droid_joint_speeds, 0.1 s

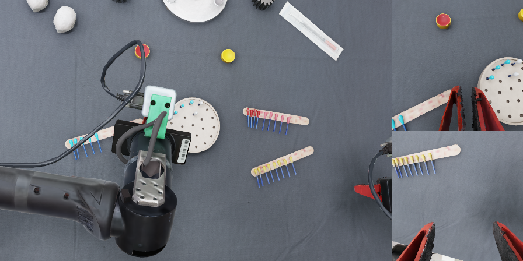R joints 21 111 -31 -23 -76 74, 256 -262 126, 7 19 -98, 15 -97 -18, 49. L joints -8 147 -43 72 93 -89, 379 103 86, 59 -17 -79, -19 -98 7, 13. Camera 300 191 719, 9 -24 -97, -3 -97 24

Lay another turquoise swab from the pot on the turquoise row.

[0.00, 0.00, 0.00, 0.00, 0.00, 0.00, 0.49, 0.48, 0.22, -0.36, 0.77, -0.21, 0.36, 0.87]
